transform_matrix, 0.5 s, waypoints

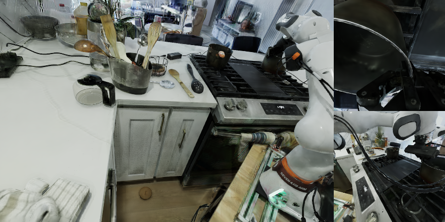R 375 -786 133, 34 -33 -88, 59 80 -7, 4. Camera 214 620 451, 43 -65 -63, -74 -65 16
matrix: -0.731 0.593 0.338 0.375 0.498 0.802 -0.331 -0.786 -0.467 -0.073 -0.881 0.133; gripper: 0.004

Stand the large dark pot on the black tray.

matrix: -0.739 0.596 0.314 0.376 0.488 0.795 -0.360 -0.769 -0.464 -0.113 -0.878 0.171; gripper: 0.000
